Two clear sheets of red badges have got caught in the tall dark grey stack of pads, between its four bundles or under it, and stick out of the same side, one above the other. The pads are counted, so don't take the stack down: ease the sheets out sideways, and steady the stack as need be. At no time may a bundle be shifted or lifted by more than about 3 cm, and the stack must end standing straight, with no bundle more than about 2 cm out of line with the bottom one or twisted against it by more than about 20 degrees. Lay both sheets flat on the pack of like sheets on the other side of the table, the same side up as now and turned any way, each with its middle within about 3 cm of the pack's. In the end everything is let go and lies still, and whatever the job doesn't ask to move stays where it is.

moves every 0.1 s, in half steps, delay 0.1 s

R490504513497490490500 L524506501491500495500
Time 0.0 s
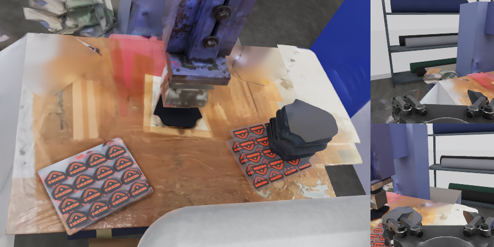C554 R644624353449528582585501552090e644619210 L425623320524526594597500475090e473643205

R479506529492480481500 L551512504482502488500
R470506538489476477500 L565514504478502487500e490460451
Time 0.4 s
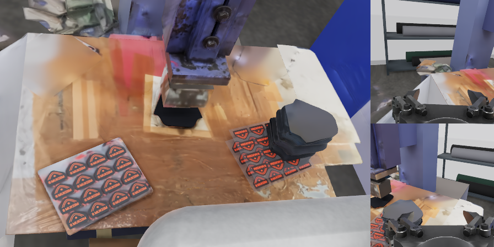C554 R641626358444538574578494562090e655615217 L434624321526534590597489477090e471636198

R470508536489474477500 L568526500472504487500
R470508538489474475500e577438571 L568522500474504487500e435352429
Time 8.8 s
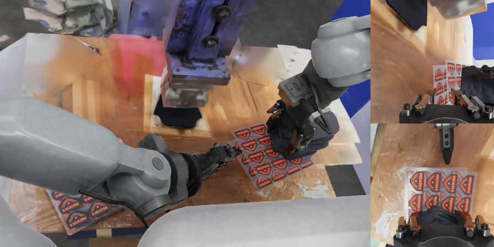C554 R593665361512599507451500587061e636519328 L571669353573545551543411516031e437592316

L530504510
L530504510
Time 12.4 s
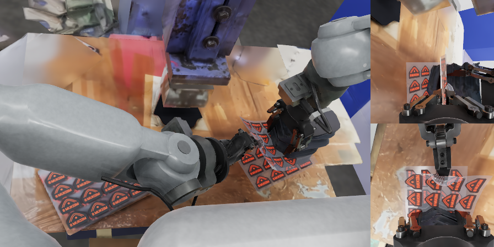C554 R593665361512599507451500587061e636519328 L577658355573546552543411518009e439592318

L496502497
hold
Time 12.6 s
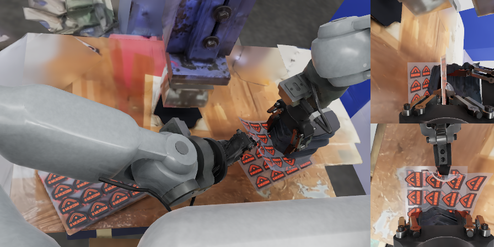C554 R593665361512599507451500587061e636519328 L577658355573546552543411518009e439592317

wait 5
L487494494
L474490487
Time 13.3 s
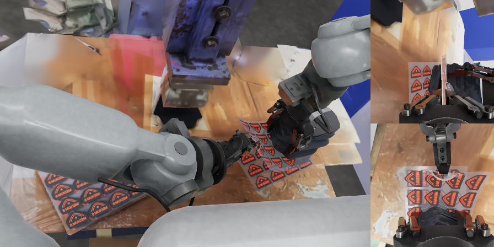C554 R593665361512599507451500587061e636519328 L576658355573546551543412518009e438592317

L466486482
L461484479
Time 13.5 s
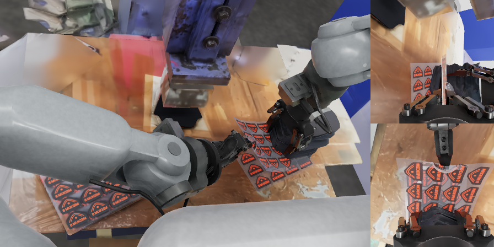C554 R593665361512599507451500587061e636519328 L573657353572546551543412518009e435590315

L457482477
L455484477
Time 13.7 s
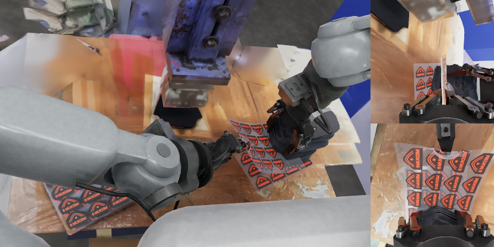C554 R593665361512599507451500587061e636519328 L569655351572546551543412518009e431588311

L453488476
L451490476
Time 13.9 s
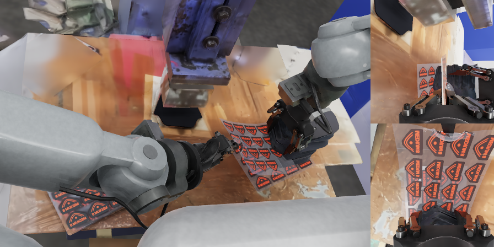C554 R593665361512599507451500587061e636519328 L564654349573546551543411518009e426586307

L448492474
L446494474
